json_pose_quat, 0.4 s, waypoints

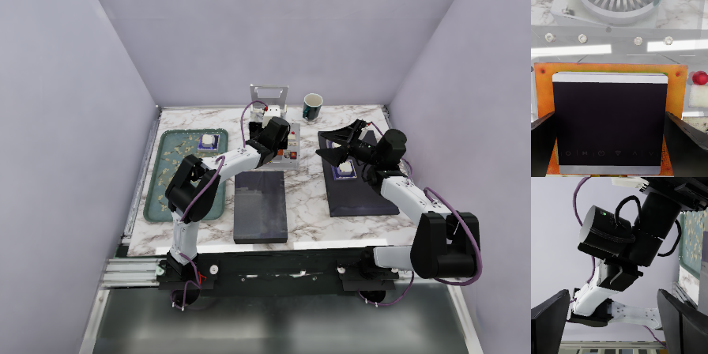R 331 -139 280, 54 84 -1, -2 0 -100, 77. L 472 27 131, 88 -1 -47, -1 -100 -1, 88. Camera -111 45 851, 49 -1 -87, -1 -100 0
{"right": {"position": [0.331, -0.139, 0.280], "rotation": [0.676, -0.680, 0.208, -0.194], "gripper": 0.077}, "left": {"position": [0.472, 0.027, 0.131], "rotation": [0.001, 0.857, -0.007, 0.516], "gripper": 0.088}}

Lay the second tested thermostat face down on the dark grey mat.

{"right": {"gripper": 0.076}, "left": {"position": [0.468, 0.029, 0.126], "rotation": [-0.030, 0.868, -0.021, 0.495], "gripper": 0.068}}
